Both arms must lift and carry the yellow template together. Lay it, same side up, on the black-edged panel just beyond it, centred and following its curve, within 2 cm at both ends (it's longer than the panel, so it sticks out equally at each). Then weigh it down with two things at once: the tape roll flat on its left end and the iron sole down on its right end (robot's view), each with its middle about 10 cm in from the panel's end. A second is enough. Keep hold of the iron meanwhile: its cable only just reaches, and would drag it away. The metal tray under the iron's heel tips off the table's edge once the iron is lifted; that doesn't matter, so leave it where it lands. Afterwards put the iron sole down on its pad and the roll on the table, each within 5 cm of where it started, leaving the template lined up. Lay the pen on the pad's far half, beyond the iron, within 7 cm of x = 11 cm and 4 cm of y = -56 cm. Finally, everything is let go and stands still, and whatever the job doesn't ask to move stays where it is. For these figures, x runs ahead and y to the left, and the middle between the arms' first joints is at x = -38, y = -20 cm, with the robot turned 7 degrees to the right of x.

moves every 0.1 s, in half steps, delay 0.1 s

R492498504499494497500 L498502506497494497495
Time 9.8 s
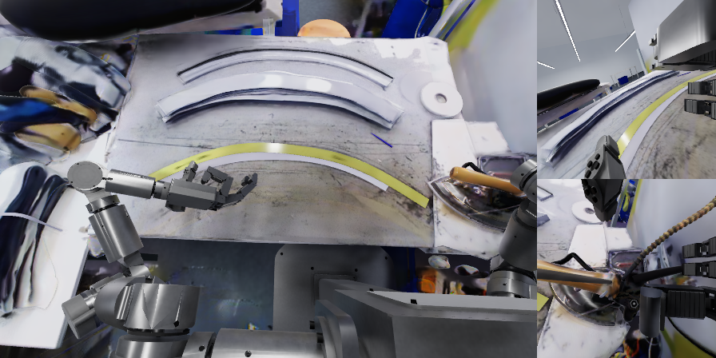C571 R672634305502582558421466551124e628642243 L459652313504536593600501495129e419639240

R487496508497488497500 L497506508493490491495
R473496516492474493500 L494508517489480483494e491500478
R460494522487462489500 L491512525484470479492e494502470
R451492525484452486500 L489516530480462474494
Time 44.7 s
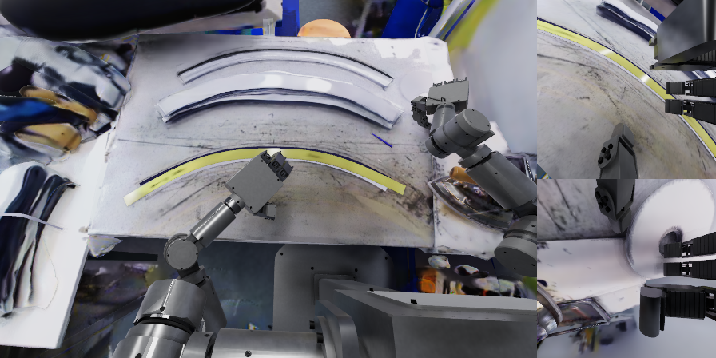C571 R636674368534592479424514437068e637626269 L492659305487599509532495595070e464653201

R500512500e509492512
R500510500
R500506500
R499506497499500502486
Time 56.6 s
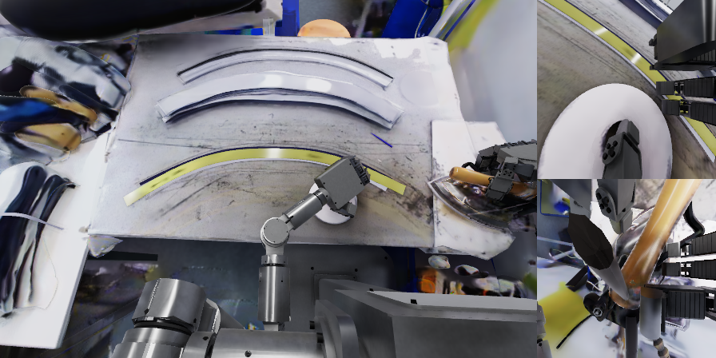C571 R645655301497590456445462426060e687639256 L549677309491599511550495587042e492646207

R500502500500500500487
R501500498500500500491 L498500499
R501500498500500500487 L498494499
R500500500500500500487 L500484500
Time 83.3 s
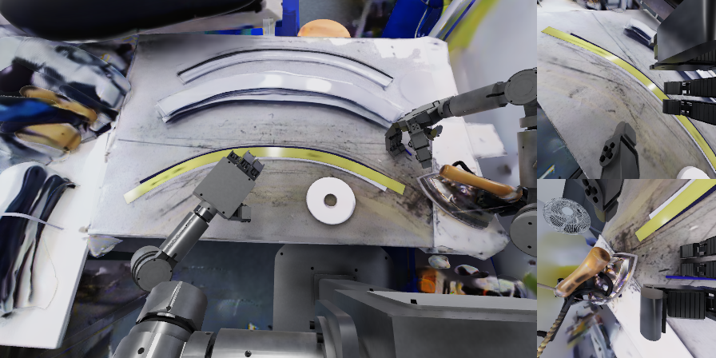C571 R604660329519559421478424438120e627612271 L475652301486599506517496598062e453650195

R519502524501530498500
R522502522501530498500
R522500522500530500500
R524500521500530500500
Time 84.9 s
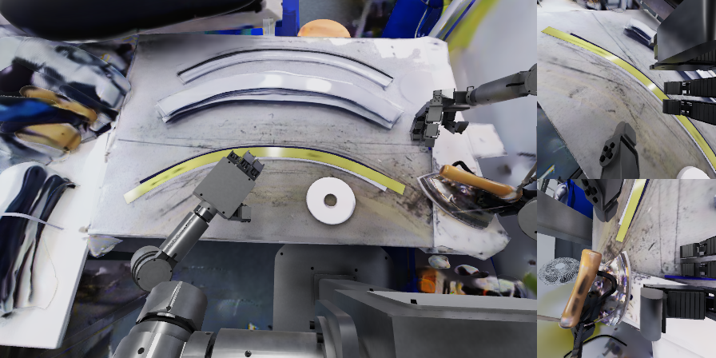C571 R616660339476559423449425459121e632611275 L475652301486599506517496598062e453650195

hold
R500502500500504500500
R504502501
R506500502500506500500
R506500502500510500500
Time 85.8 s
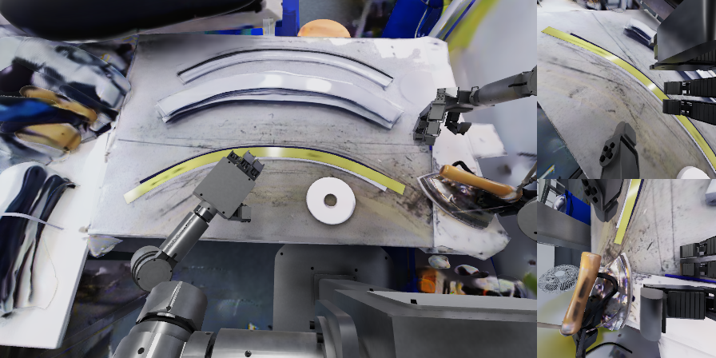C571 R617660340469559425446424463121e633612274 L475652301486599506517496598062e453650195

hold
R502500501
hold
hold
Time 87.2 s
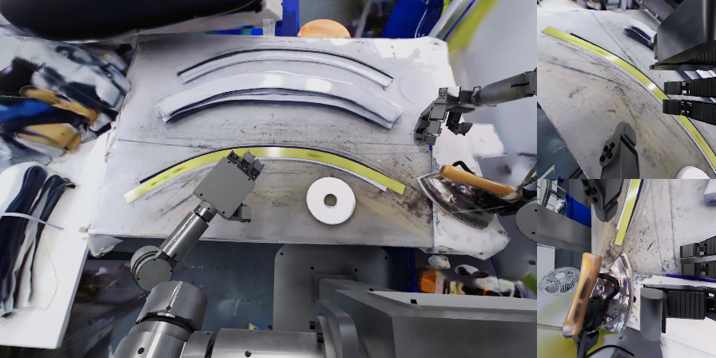C571 R617659340467558426446424464121e634613275 L475652301486599506517496598062e453650195

R503496499
R502494501
R504494501
R504494499
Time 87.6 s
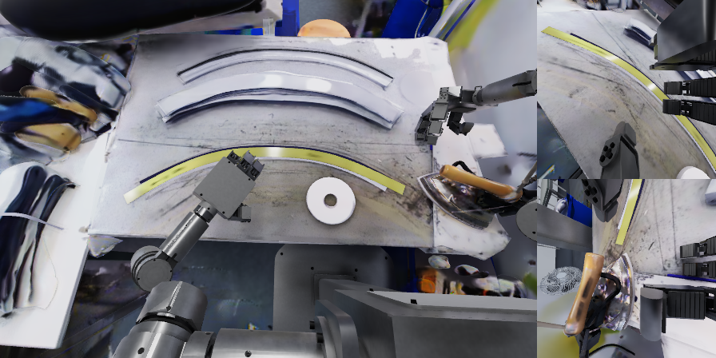C571 R618659339467558426445424465122e634613275 L475652301486599506517496598062e453650195

R503496499
R504496499
R504496499
R506498500
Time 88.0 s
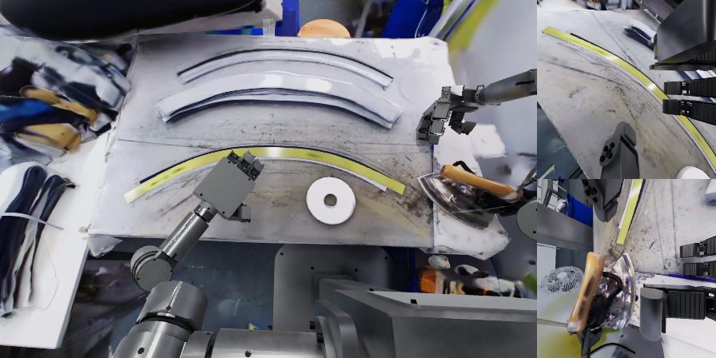C571 R618658339467558425445424465122e635612275 L475652301486599506517496598062e453650195

R507498498
R509498499
R509500499
R507500498
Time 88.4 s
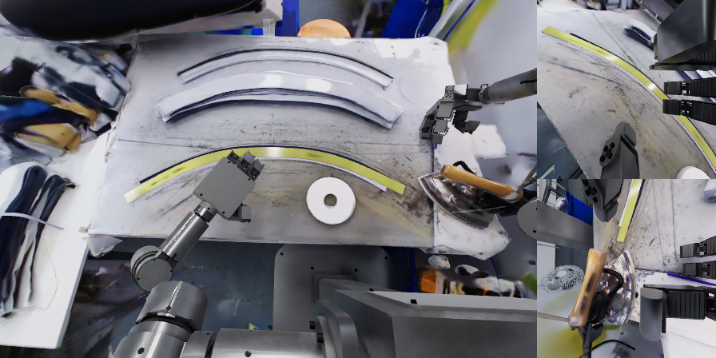C571 R621657339468559426445425464122e635613275 L475652301486599506517496598062e453650195

R507500498
R509500499
R506500500
R504500499
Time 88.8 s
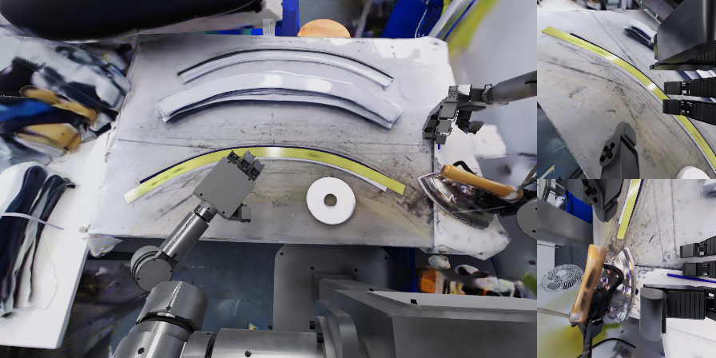C571 R623657339468559426445425464122e636613275 L475652301486599506517496598062e453650195

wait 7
R500502500
R502504501
R504504499
R511504498500502500500
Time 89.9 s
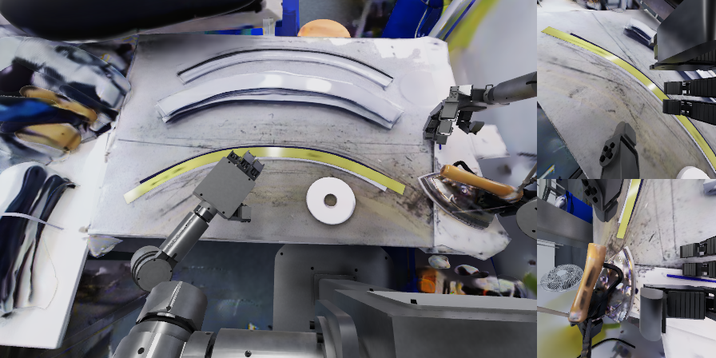C571 R623657339468559426445425464122e636614275 L475652301486599506517496598062e453650195

R515502499500504500500
R513500498
R511498498
R504494499500502500500
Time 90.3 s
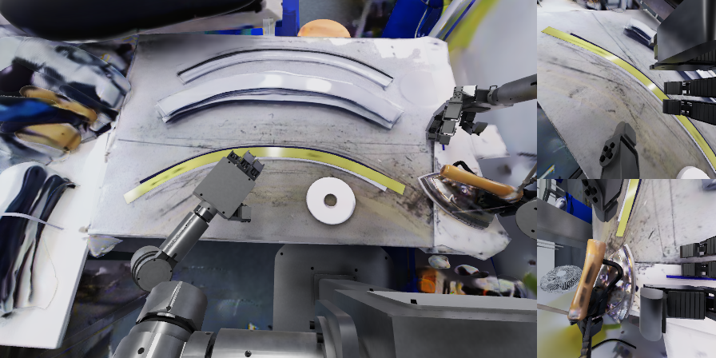C571 R626657339467559426444425465121e637615275 L475652301486599506517496598062e453650195

R502490501
R500490500
R497490501
R497494501
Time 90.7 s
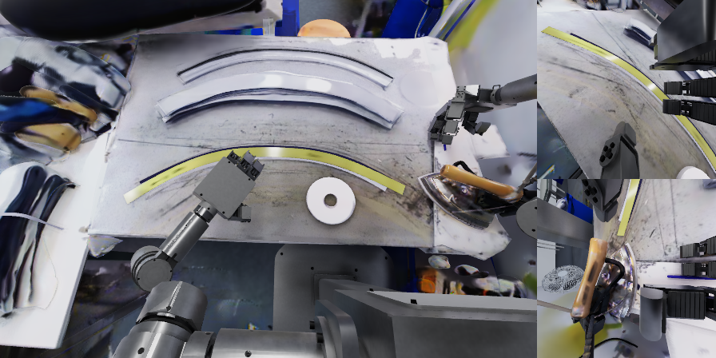C571 R627656338466559426444425466121e637614275 L475652301486599506517496598062e453650195

hold
hold
hold
R494492506504500499500
R485482512510500497500
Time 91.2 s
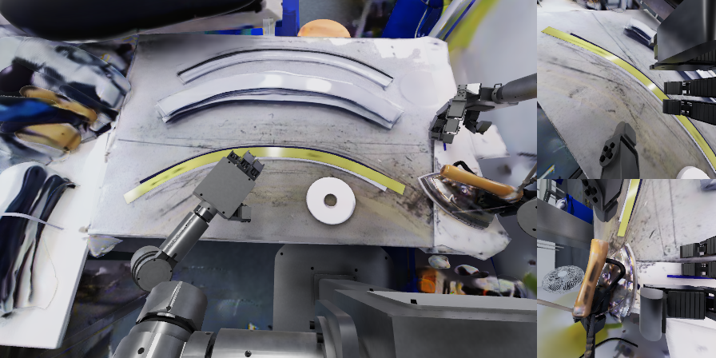C571 R627655339466559427444425466121e637614275 L475652301486599506517496598062e453650195

R470478519518492496488
R459480521525484494488
R449492518532472492491
R443504516539464491488e493560459
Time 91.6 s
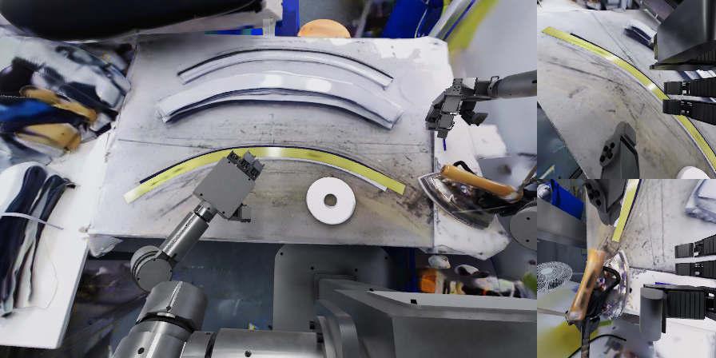C571 R620651343475571435445434449103e633617272 L475652301486599506517496598062e453650195

R441518511542460489486e510574455
R445528506541454487489
R441526492538454488488
R439520481538454488489
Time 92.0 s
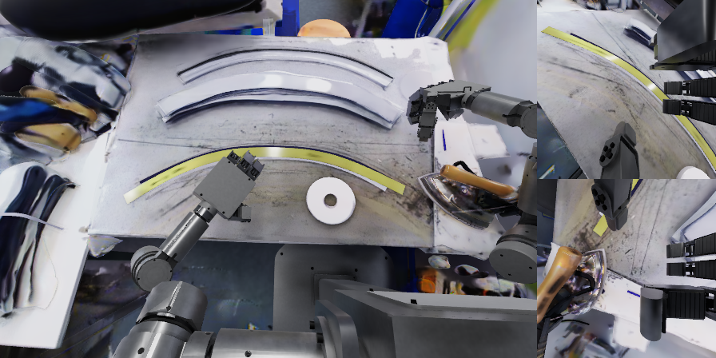C571 R605654345503591460465463414074e634632260 L475652301486599506517496598062e453650195

R434514458533454490500
R428510434529452491500
R424506416524452492500
R420502402524450492500
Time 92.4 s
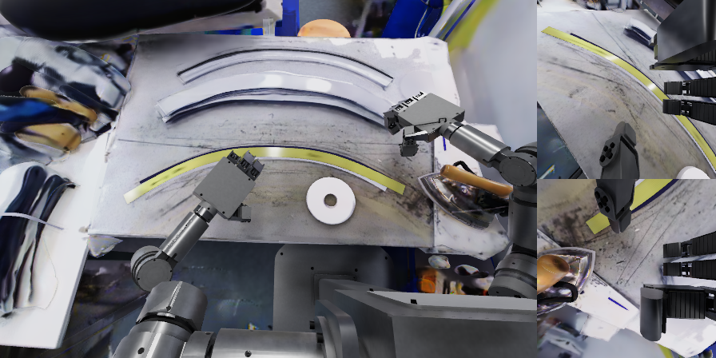C571 R590656332521597486498487401067e640644248 L475652301486599506517496598062e453650195

R419500397522450493500
R421500400522452493500
R419504399522454491500
R420508402520456492500e527512484
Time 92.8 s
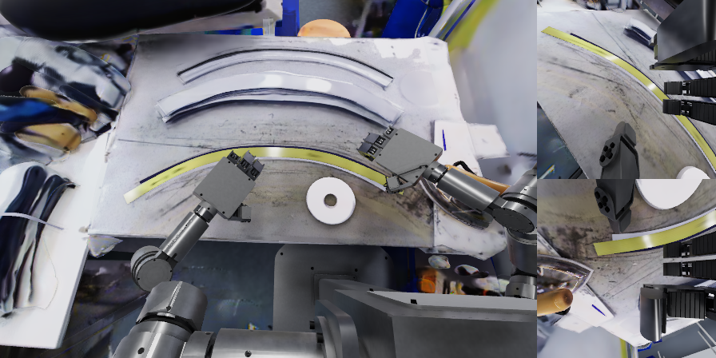C571 R572656310527596512534502406067e646650240 L475652301486599506517496598062e453650195

R422520415515464495500e511510481
R424532427512474496500
R440540447507486498500
R457548466503494499500
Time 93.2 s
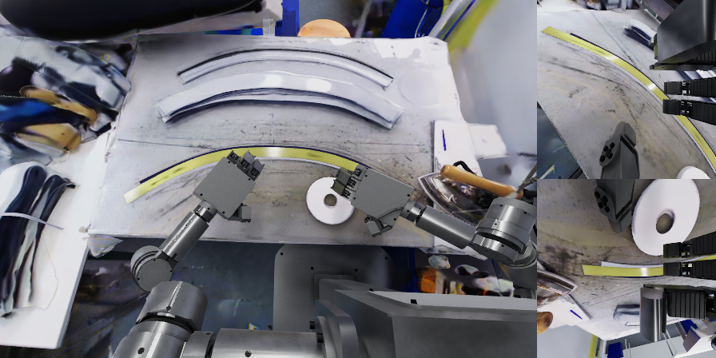C571 R558660296526593526552509415067e648652235 L475652301486599506517496598062e453650195

R474544482
R488532492e492506468
R497518497e492504470
R498506499
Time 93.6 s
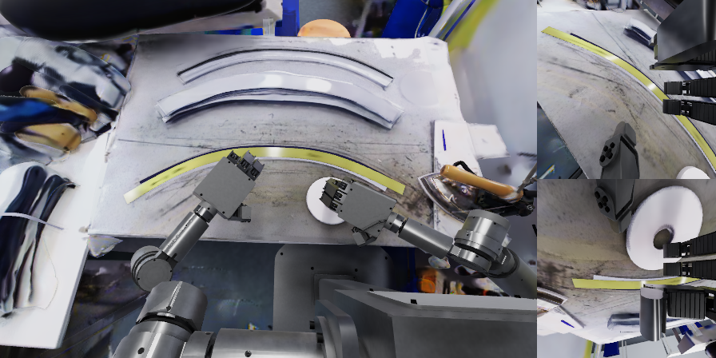C571 R553669292526593527553509416067e646653229 L475652301486599506517496598062e453650195

hold
hold
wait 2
R500504500
R498506499502500501500
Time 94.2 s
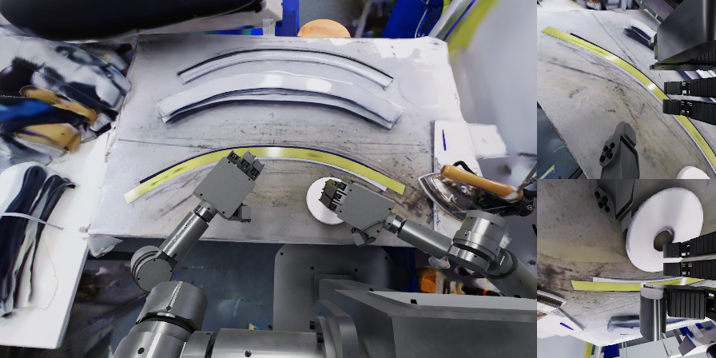C571 R553669292526593527553510416067e646654227 L475652301486599506517496598062e453650195

R498512499
R501518498504500501500
R501522498e508504477
R500522500503500503500e505504479
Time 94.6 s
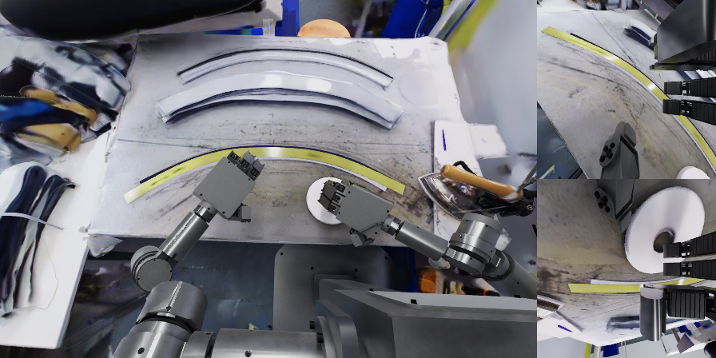C571 R553672292525592530553512416067e647654226 L475652301486599506517496598062e453650195

R500522500
R500520500
R500514500
R500510500
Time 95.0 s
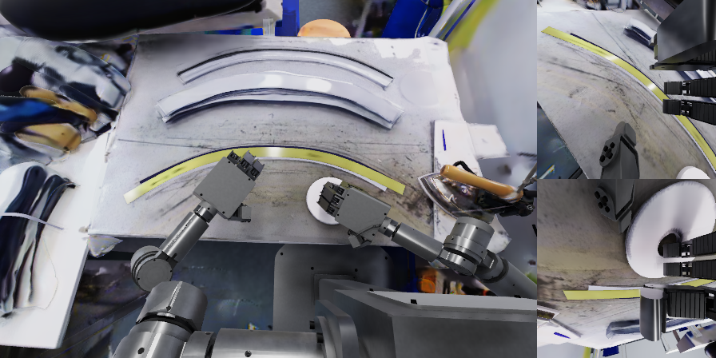C571 R553676292524592530553514416068e648655223 L475652301486599506517496598062e453650195

R500506500500500500492
R500504500500500500492
R500504500500500500490
R500502500500500500491
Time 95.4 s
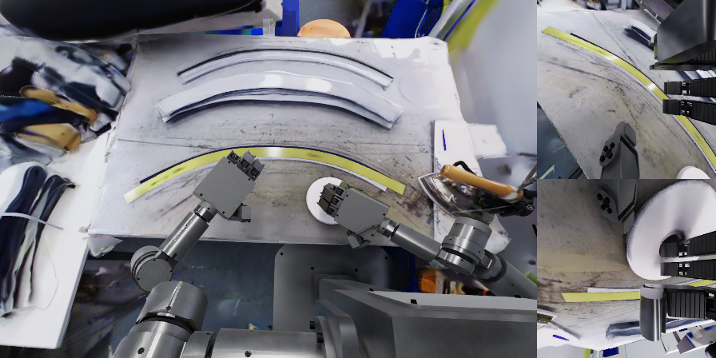C571 R553677292524592530553514416053e649655223 L475652301486599506517496598062e453650195

R500502500500500500494
R500502500500500500492
hold
hold
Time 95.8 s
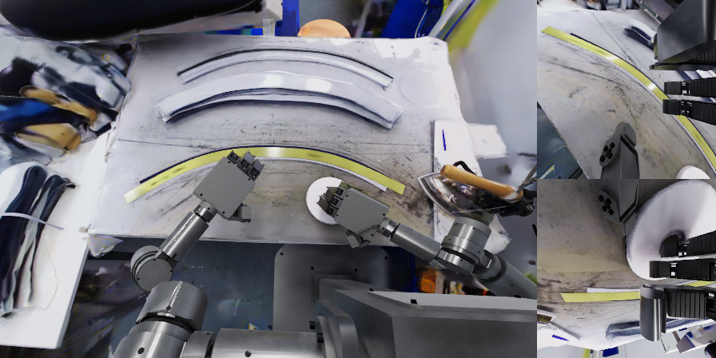C571 R552677292523592531553514416043e649655223 L475652301486599506517496598062e453650195

R500496500
R500492500
R500480500
R500472500
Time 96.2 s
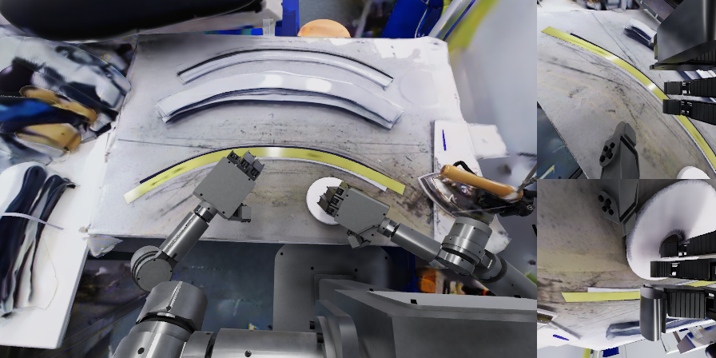C571 R553676292524592530553513416043e648655223 L475652301486599506517496598062e453650195

R500470500
R500468500
R500478500
R500484500
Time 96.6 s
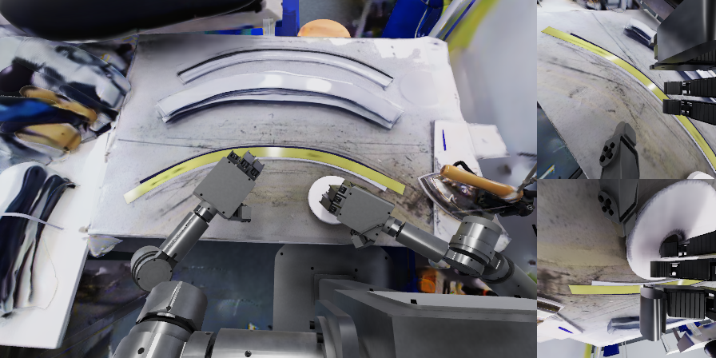C571 R553671292524592530553513416043e647654224 L475652301486599506517496598062e453650195

R500492500
hold
hold
hold
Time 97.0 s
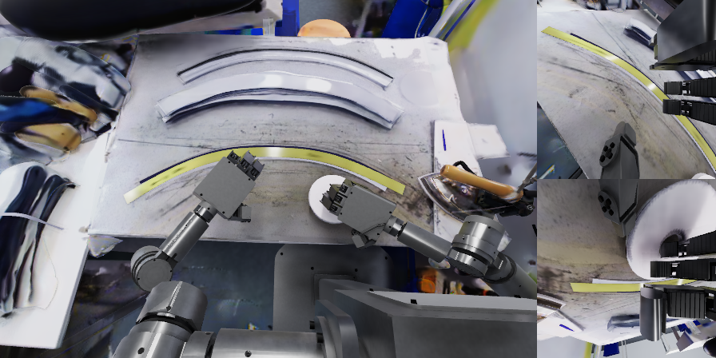C571 R553670292524592530553513416043e646654224 L475652301486599506517496598062e453650195

R502496505500502500500
R507494509500504500500
R517488519500510500500
R524486528501512498500
R533484539500516500500
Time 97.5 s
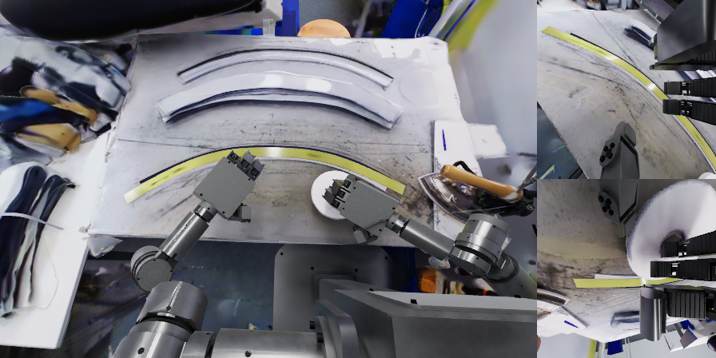C571 R556667295526592529549513414043e645654223 L475652301486599506517496598062e453650195

R540484548500518500500e486496497
R547486559500518500500
R550490562500518500500
R553492565500518500500
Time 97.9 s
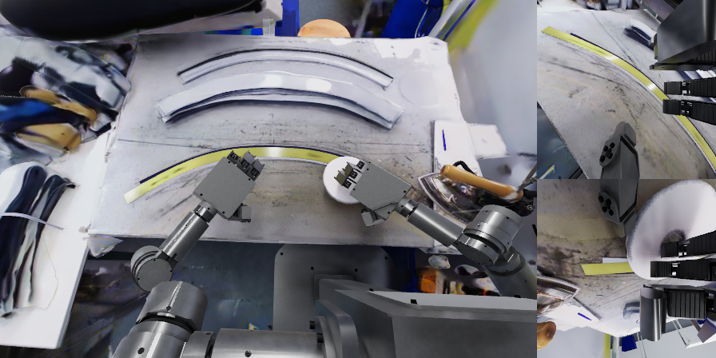C571 R565665306530592525537512408043e643653224 L475652301486599506517496598062e453650195

R556494569500518500500
R555494566500518500500
R556492569500520500500
R555494566500520500500e512492538
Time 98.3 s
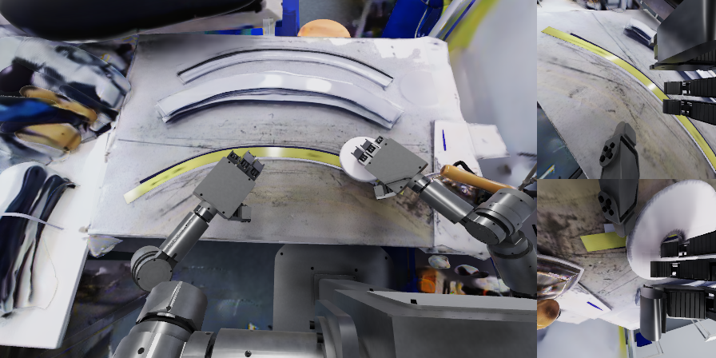C571 R579663322534592520522513403043e644652230 L475652301486599506517496598062e453650195

R555494566502522501500e513492541
R560496566503526499500
R562496566501528498500
R560498564500530500500
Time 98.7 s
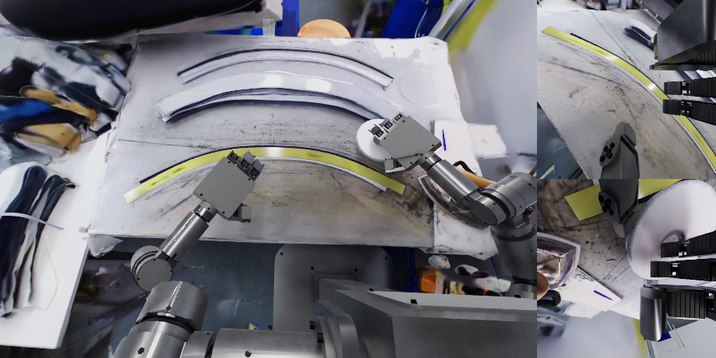C571 R590663335537592514506513401043e643650236 L475652301486599506517496598062e453650195

R560498564500534500500
R560498564500534500500
R561498562500532500500e479478535
R563498562500534500500e487474544
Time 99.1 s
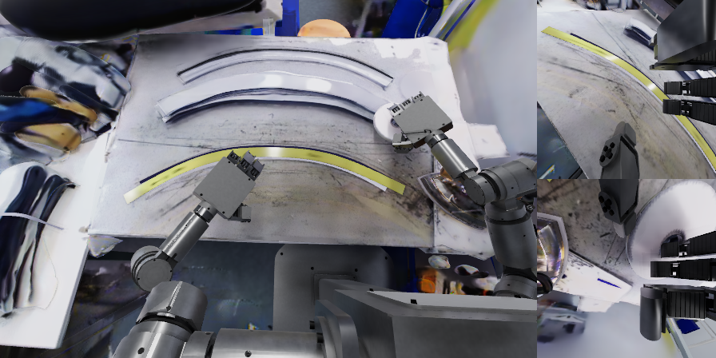C571 R603663349538592505481513403042e635646240 L475652301486599506517496598062e453650195

R564496565501534498500
R563498562501532498500
R561498562501532498500
R561502555501528498500e512466562
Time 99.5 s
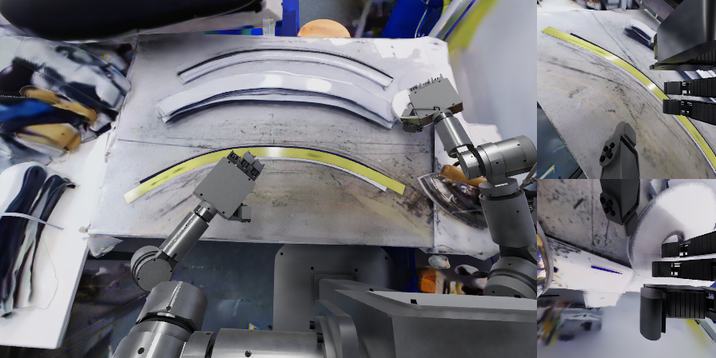C571 R617663362538592494457512410042e632639250 L475652301486599506517496598062e453650195

R562502554501526498500e529466568
R568508547501526496500
R564512542501522496500
R560520536499518497500
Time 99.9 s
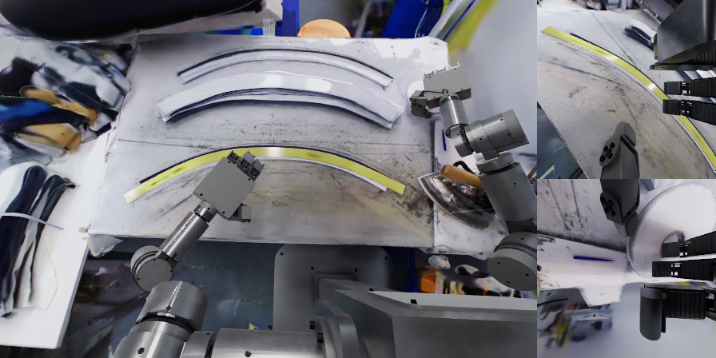C571 R629665373536592488441513420042e634631262 L475652301486599506517496598062e453650195

R553526531497516501500e529462550
R542526525497512501500e529464544
R529532514496508501500
R516528508
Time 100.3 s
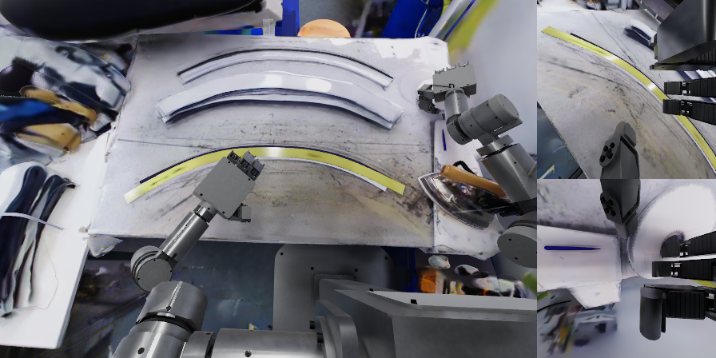C571 R639671378534592482432510427042e639624270 L475652301486599506517496598062e453650195

R508526503
R504520501
R500512500
R500508500500500500510
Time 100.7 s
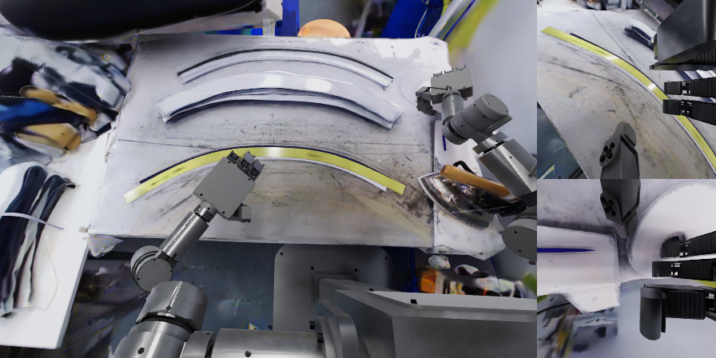C571 R640675380534592482432511428042e639621273 L475652301486599506517496598062e453650195

R499502502500500500510
hold
hold
hold
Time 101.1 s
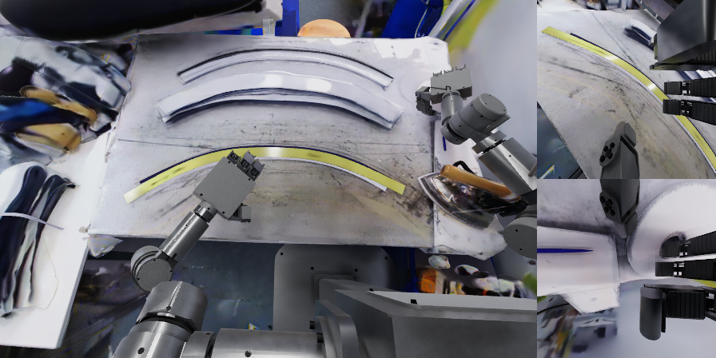C571 R640675380534592482432511428047e639620274 L475652301486599506517496598062e453650195

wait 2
R500498500500500500515
R500498500500500500515
R500498500499500502515
R501496498500500500511
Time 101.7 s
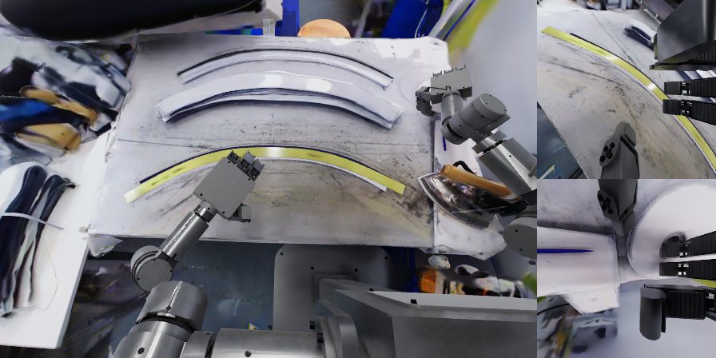C571 R640676380533592481431510428058e639620274 L475652301486599506517496598062e453650195

R500486500500500500505
R500480500e510504501
R498474499e510506501
R502470501
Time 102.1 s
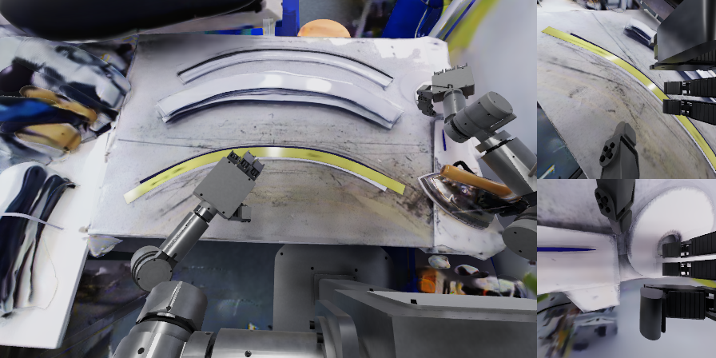C571 R640673380533592481432510428064e640622273 L475652301486599506517496598062e453650195

R500478500
R500486500
R500492500
hold
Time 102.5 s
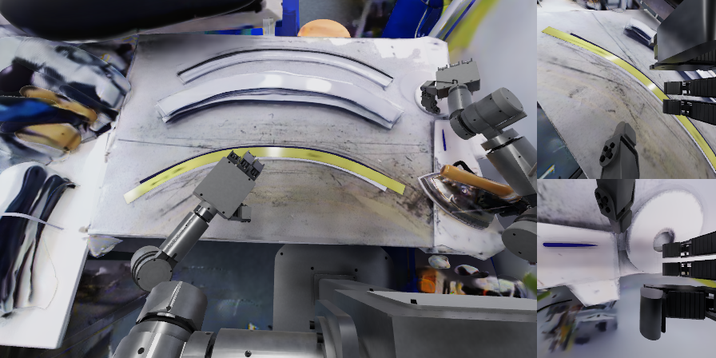C571 R640669380533593481431510428064e641623273 L475652301486599506517496598062e453650195

hold
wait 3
R494492498500496500500
R489484496500492500500
R470474489499486502500
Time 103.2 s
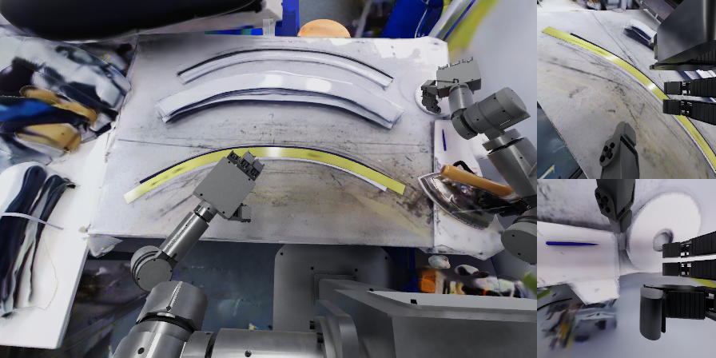C571 R639667379534592482433510426065e641625271 L475652301486599506517496598062e453650195

R455468482499480504500
R434470466497472508507
R420474455497468508506
R404484443496466511509
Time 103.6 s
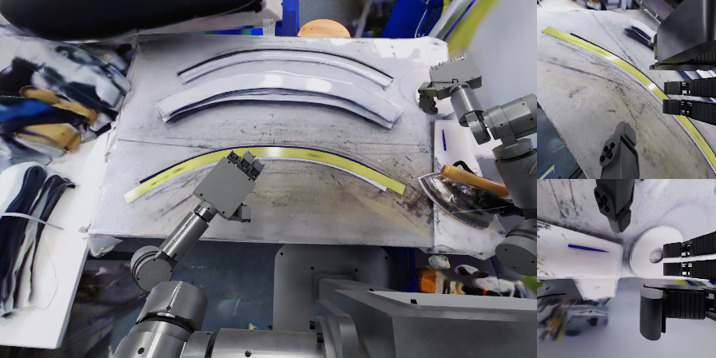C571 R626659373535593488449507414069e641631266 L475652301486599506517496598062e453650195

R397494436493466513508
R394496433491466514510e509522480
R395496431492466512508e509516486
R412496444494470511510
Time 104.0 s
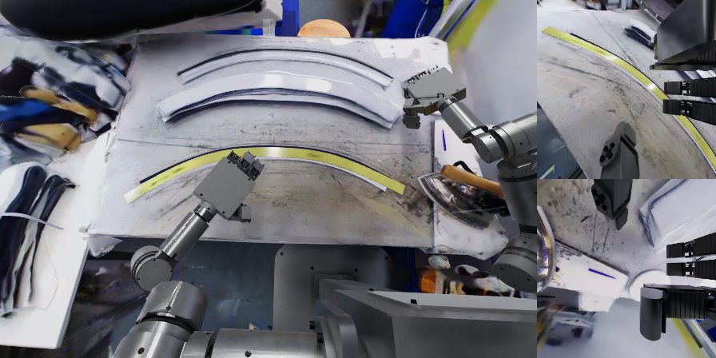C571 R607658360530595491470500405080e642636261 L475652301486599506517496598062e453650195

R422496449495474509508
R446498466496482505500
R466500477499490504500
R484498490
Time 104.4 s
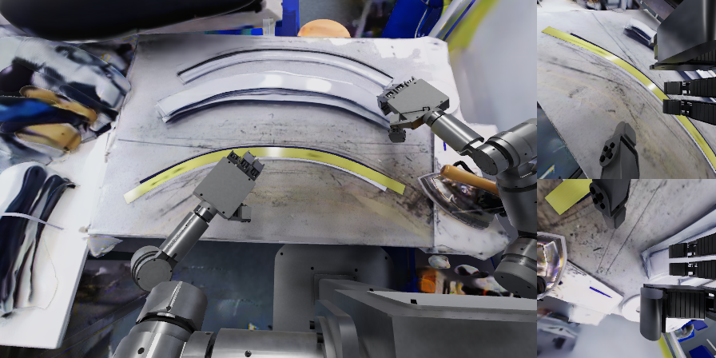C571 R592657351526596492487495401087e642638259 L475652301486599506517496598062e453650195

R497500497
hold
hold
hold
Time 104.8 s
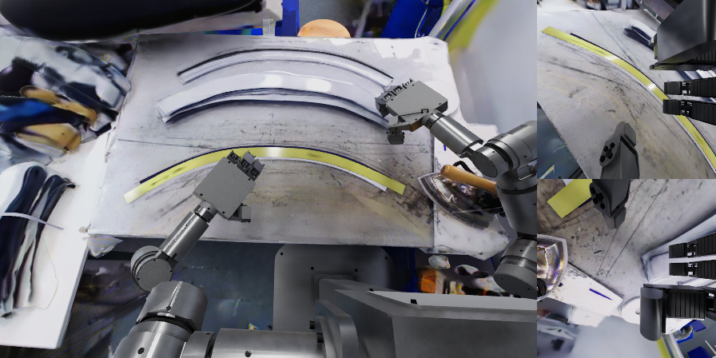C571 R591657350526596492487495401087e642639258 L475652301486599506517496598062e453650195

hold
hold
hold
hold
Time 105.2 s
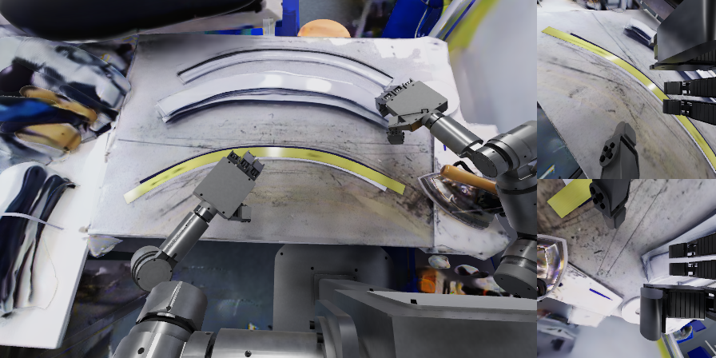C571 R591657350526596492487495401087e642639258 L475652301486599506517496598062e453650195

hold
hold
hold
hold
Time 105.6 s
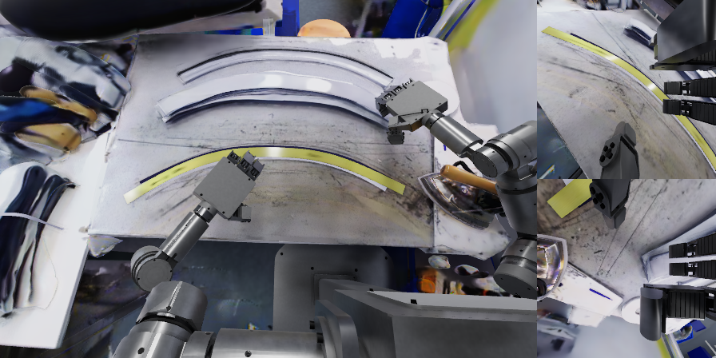C571 R591657350526596492487495401088e642639258 L475652301486599506517496598062e453650195

hold
hold
hold
hold
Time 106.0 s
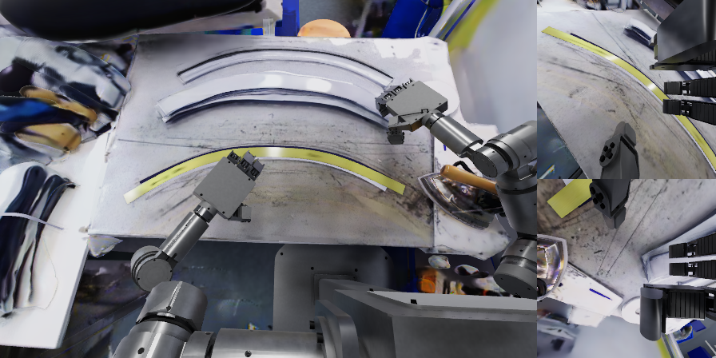C571 R591657350526596492487495401088e642639258 L475652301486599506517496598062e453650195

done
